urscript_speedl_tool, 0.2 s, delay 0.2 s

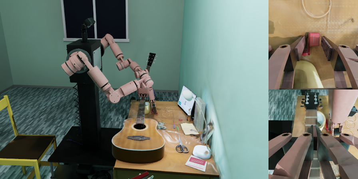R 72 707 1741, 4 77 64, 100 1 -8, 0. L 172 845 1785, 23 95 -23, -10 -21 -97, 37. Camera 867, 0 34 94, 100 0 0

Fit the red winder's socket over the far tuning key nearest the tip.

speedl(in_tool([0.000, 0.000, 0.000, 0.00, 0.00, 0.00]), a=5) # right
rq_move(255) # right
speedl(in_tool([-0.006, 0.001, 0.003, 0.00, -0.02, -0.01]), a=5) # left
rq_move(190) # left
